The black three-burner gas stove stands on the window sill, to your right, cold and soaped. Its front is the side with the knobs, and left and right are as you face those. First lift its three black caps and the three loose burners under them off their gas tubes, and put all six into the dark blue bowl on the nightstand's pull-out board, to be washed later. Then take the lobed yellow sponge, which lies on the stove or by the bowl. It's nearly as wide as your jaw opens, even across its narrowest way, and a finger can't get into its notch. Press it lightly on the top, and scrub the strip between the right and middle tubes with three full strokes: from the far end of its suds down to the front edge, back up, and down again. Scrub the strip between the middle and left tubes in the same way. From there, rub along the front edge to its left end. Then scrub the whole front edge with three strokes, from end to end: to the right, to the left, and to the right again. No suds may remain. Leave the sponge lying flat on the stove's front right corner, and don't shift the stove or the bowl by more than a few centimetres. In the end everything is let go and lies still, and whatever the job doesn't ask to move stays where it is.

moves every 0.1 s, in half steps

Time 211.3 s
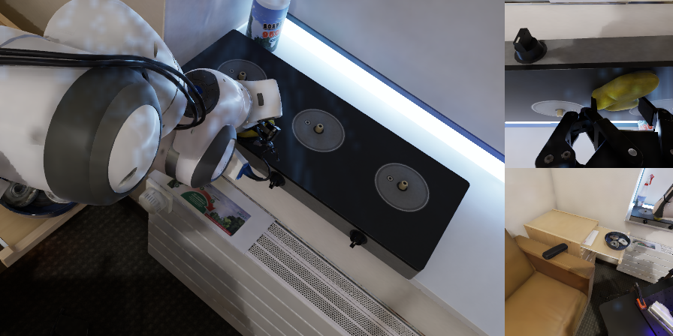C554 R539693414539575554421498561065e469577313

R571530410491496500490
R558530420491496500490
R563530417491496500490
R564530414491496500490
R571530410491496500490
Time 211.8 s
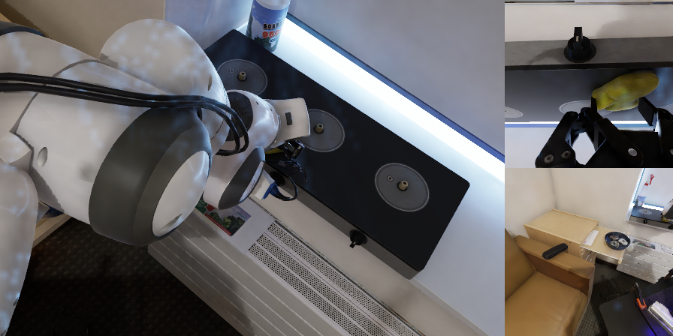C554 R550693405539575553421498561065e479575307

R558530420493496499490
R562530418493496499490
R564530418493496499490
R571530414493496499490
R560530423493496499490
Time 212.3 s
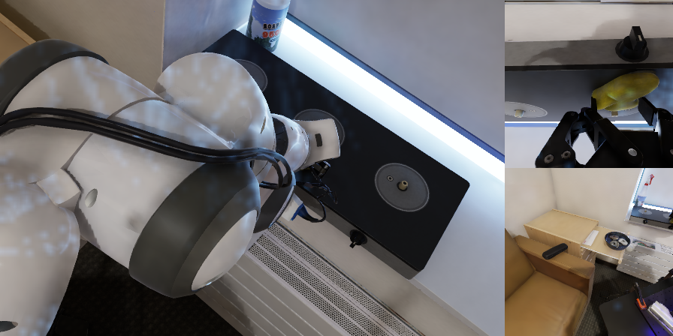C554 R562693396539575553421498561065e489574300

R564530421493496499490
R565530420493496499490
R573530418494496501490
R561530429494496501490
R564530430494496501490
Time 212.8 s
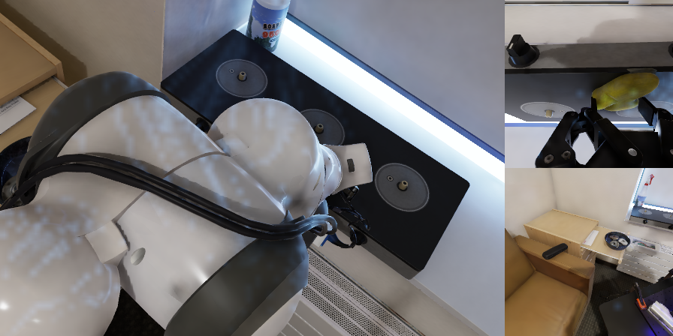C554 R574693385539575553421498561065e498574291

R569532434494496501490
R576530435494496501490
R566532445494498501490
R574532443493498499490
R576532444495496498490
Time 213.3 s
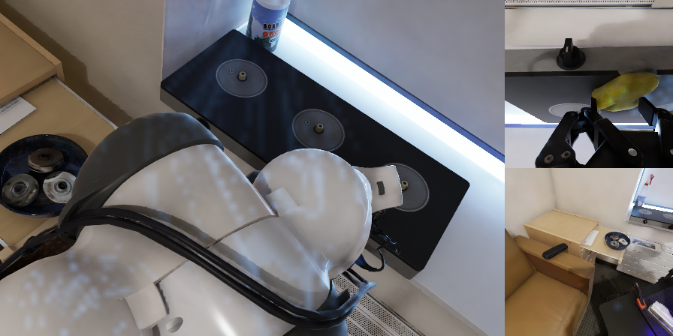C554 R584692375539576552421499561065e506575282

R584532442496496500490
R575532449
R581532444
R585532443
R590532440
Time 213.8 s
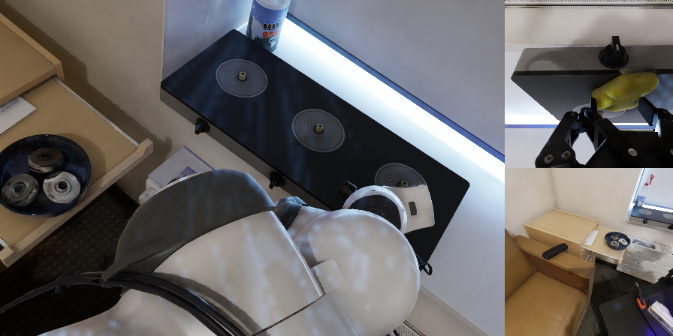C554 R596692367539576552421499561065e512578272

R578532447
R578532447
R570532454
R566532459
R562532459
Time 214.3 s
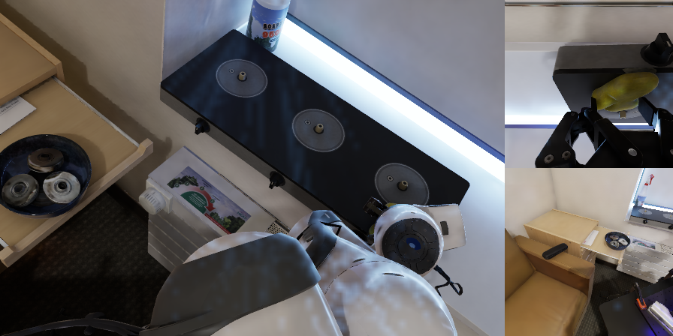C554 R606692360538576552421498561065e518583263

R558532461
R551532465
R544532468
R536530473
R534530474
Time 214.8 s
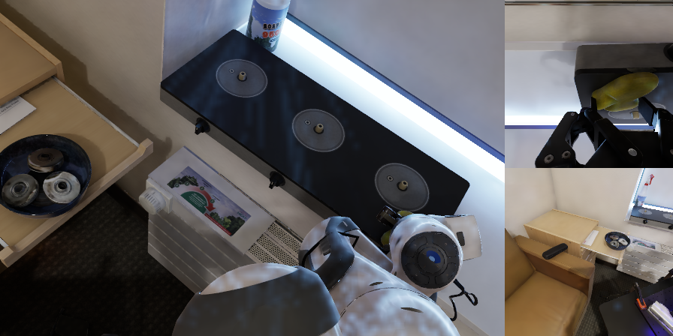C554 R611693357538576552421498561065e520586259

R534528474
R536526473
R538526470
R535526472
R529526475
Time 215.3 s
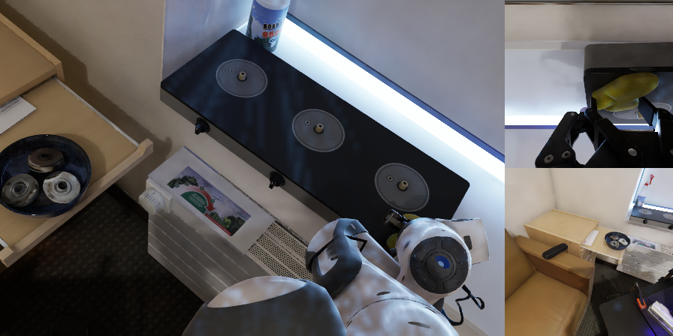C554 R614693356538576552421498561065e521587258

R524528477
R520526482
R518526483
R518526483
R518526483
R518526483
R510514492
R502504503
R502504503496498497524
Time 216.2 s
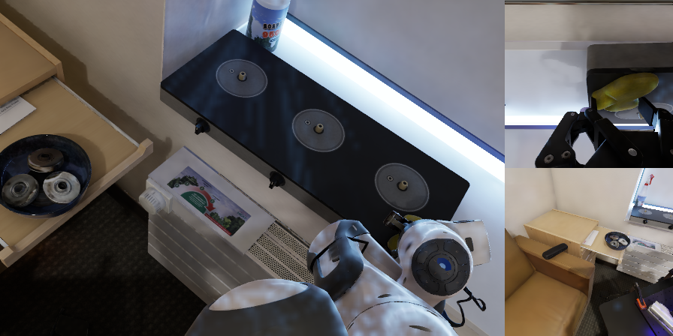C554 R614693355538576552421498561065e521588258

R501504502496498497524
R501504502496498497524
R504504500496498497518
R507502496496498497508
R509500495
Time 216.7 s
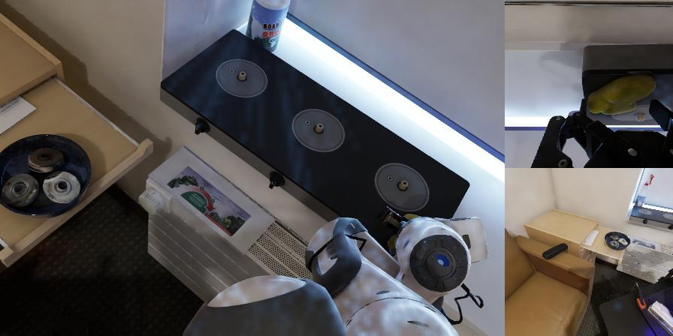C554 R613694356537577552420498560089e521588258

R509498495
R510496497
R507496501
R505496502
hold
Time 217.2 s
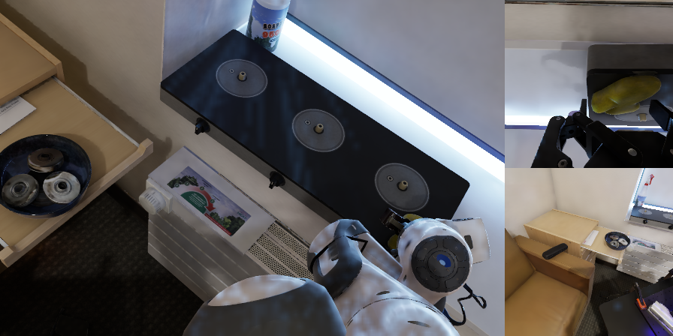C554 R614694356538577551420500560089e521588258

hold
R500474500
R499448498
R485414481
R470386462
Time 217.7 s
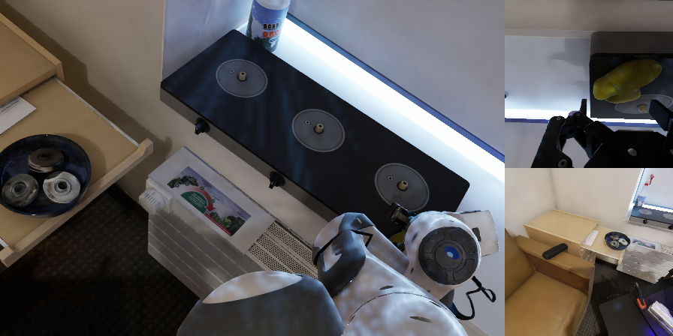C554 R616687356539576552420501560089e519584257

R444382433
R422388409
R414414408
R416436419
R432466444
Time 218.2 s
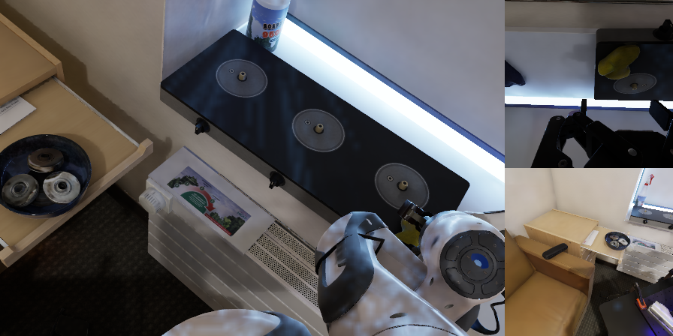C554 R610669345540576552420501560089e512569246

R448484467
R462496485
R471498493
R477496497
R481494495
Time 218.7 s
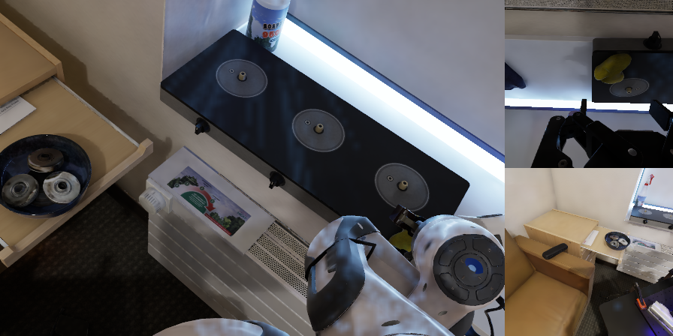C554 R606668342538577551420501560089e509566244

R485492494
R490492494
R496494497
hold
hold
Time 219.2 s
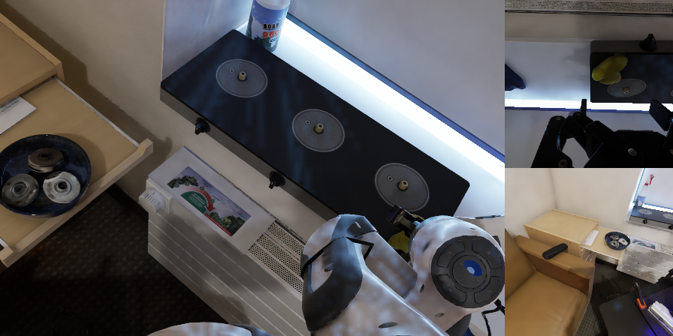C554 R604667341538577551420500560089e508565243

hold
hold
hold
hold
hold
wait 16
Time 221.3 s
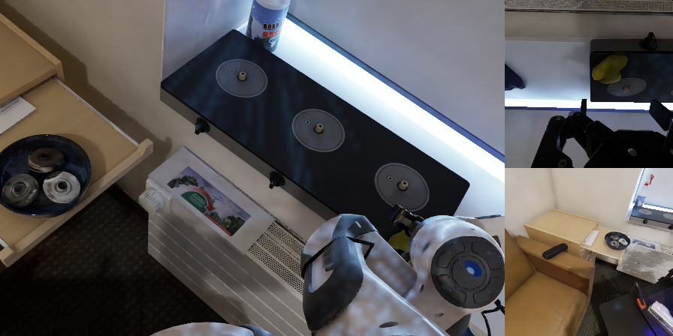C554 R604667342538577551420500560089e508565243

hold
hold
hold
hold
hold
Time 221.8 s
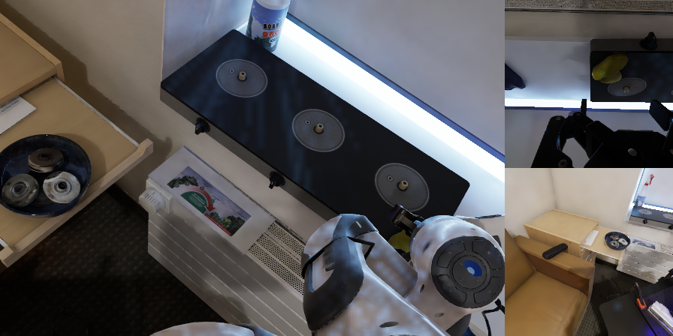C554 R604667342538577551420500560089e508565243

done
